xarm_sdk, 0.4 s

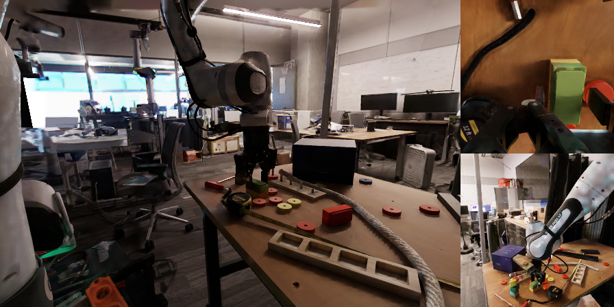R 532 122 39, 1 1 -100, 100 -9 1, 47. Camera 78 -308 255, 63 75 -20, 77 -64 -3
arm.set_servo_cartesian([531.7, 122.5, 39.0, 179.3, -0.7, 84.7])
arm.set_gripper_position(492)

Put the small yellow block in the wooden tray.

arm.set_servo_cartesian([530.4, 123.4, 51.9, 179.8, -0.6, 84.2])
arm.set_gripper_position(496)
